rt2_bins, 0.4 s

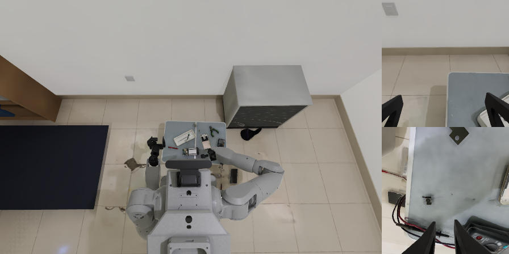R 342 -214 75, 2 -12 -99, 98 22 -1, 20. L 447 249 283, 93 0 -37, 0 -100 0, 89. Camera 56 -3 1558, 36 -1 -93, 0 -100 1

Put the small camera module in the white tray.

0 119 116 114 127 127 124 197 128 128 128 128 128 128 2
